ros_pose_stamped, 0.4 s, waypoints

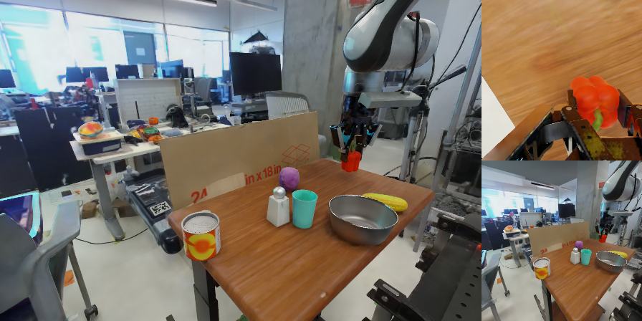R 593 -170 77, 0 0 -100, 35 94 0, 41. Camera 266 426 293, 77 -54 -34, -57 -82 -1
pose: {position: {x: 0.5926, y: -0.1705, z: 0.0772}, orientation: {x: -0.176, y: -0.984, z: -0.002, w: 0.000}}
gripper: {position: 0.0407}

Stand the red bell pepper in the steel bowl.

pose: {position: {x: 0.5762, y: -0.1451, z: 0.1150}, orientation: {x: -0.175, y: -0.985, z: -0.002, w: -0.002}}
gripper: {position: 0.0014}
